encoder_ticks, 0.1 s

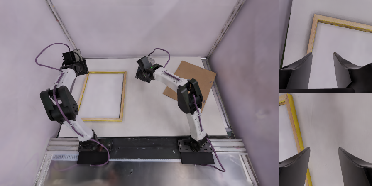R joints 36 125 106 -34 11 48, 446 21 109, 59 20 -78, -15 -93 -34, 56. L joints 15 104 82 -20 3 2, 475 429 162, 74 15 -66, 20 -98 1, 43. Camera -120 10 856, 51 3 -86, 1 -100 -3
2461,3475,3258,1660,2174,2599,56,2223,3233,2981,1825,2080,2075,43

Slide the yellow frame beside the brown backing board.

2386,3433,3239,1550,2165,2576,56,2227,3233,2977,1823,2084,2082,44
